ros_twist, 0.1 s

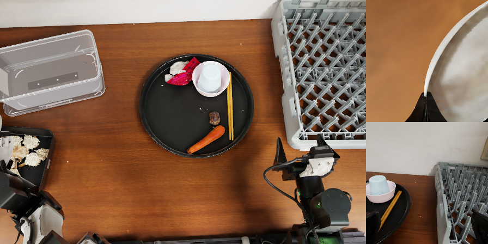R 243 -251 183, 100 1 -7, 2 -100 6, 94. L 226 539 217, 50 86 -1, 37 -23 -90, 2. Camera 28 47 893, 37 -2 -93, -5 -100 0

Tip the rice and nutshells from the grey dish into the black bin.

right_twist: {linear: {x: 0.000, y: 0.000, z: 0.000}, angular: {x: 0.00, y: 0.00, z: 0.00}}
right_gripper: {position: 0.094}
left_twist: {linear: {x: -0.005, y: -0.015, z: 0.009}, angular: {x: 0.23, y: 0.00, z: -0.01}}
left_gripper: {position: 0.000}
